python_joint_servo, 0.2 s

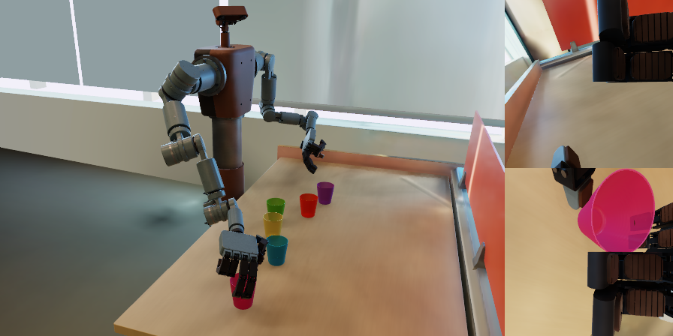R joints 139 -49 -41 30 6 -55 -36, 441 -799 76, -15 -2 -99, -10 99 -1, 65, tips -68 -65 113, -90 -144 119, -65 -153 116, -14 -82 62, 6 -92 53. L joints -81 -73 -124 77 -77 -107 -1, 362 368 87, 83 32 -46, 31 -95 -11, 146, tips -81 47 121, -118 210 87, -92 222 82, -12 83 61, 8 92 53. Torso joints 217. Base. Head -31 54. Camera 899 -1810 842, -37 86 -34, 92 39 0
right.servo_j([2.419, -0.861, -0.708, 0.527, 0.096, -0.959, -0.631])
right.gripper.move(0.065)
right.move_thumb(-0.068, -0.065, 0.113)
right.move_index(-0.090, -0.144, 0.119)
right.move_middle(-0.065, -0.153, 0.116)
right.move_ring(-0.014, -0.082, 0.062)
right.move_little(0.006, -0.092, 0.053)
left.servo_j([-1.417, -1.281, -2.169, 1.346, -1.342, -1.874, -0.015])
left.gripper.move(0.146)
left.move_thumb(-0.081, 0.047, 0.121)
left.move_index(-0.118, 0.210, 0.087)
left.move_middle(-0.092, 0.222, 0.082)
left.move_ring(-0.012, 0.083, 0.061)
left.move_little(0.008, 0.092, 0.053)
torso.move(0.217)
base.move(0.000, 0.000, 0.000)
head.move(-0.544, 0.949)

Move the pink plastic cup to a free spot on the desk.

right.servo_j([2.395, -0.893, -0.741, 0.453, 0.134, -0.920, -0.616])
right.gripper.move(0.042)
right.move_thumb(-0.069, -0.065, 0.113)
right.move_index(-0.090, -0.145, 0.119)
base.move(0.000, 0.000, 0.001)
head.move(-0.543, 0.947)
